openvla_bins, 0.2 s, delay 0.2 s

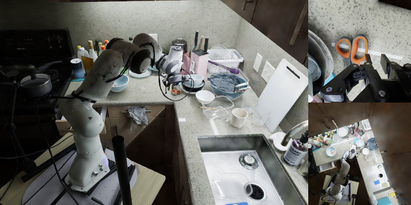R 117 -102 1549, -5 65 76, -96 17 -21, 25. Camera 919, 0 -79 -61

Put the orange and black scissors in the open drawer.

128 128 128 128 128 129 73
